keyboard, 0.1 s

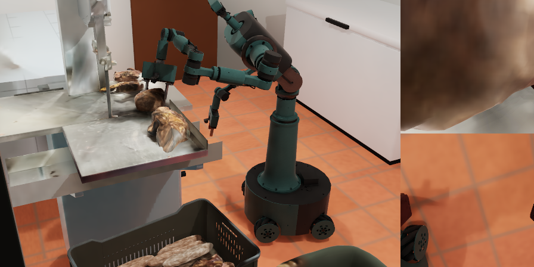R 66 1426 2736, -16 99 1, -7 -2 100, 86. L -202 870 2018, -15 91 -40, -93 0 36, 86. Base. Camera 1410, 0 47 88, 100 0 0

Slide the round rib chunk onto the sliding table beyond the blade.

L> a2 s3 q1 x1 B 0 0 -0.1
